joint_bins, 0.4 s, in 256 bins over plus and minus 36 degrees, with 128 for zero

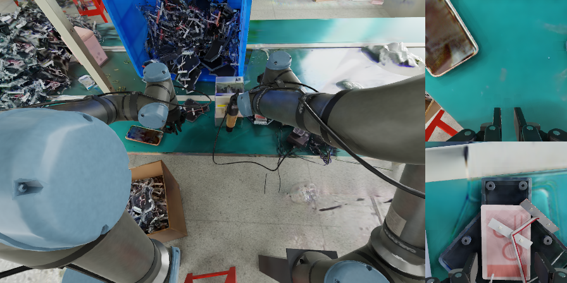R joints -67 -122 -99 -46 89 27, 643 -183 19, 8 0 -100, -7 -100 0, 66. L joints -87 -105 -115 -51 90 -46, 511 198 57, 0 0 -100, 76 -65 0, 17. Camera 71 -4 738, 49 6 -87, 5 -100 -4

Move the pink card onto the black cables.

128 127 128 129 128 128 191 128 128 128 128 128 128 52
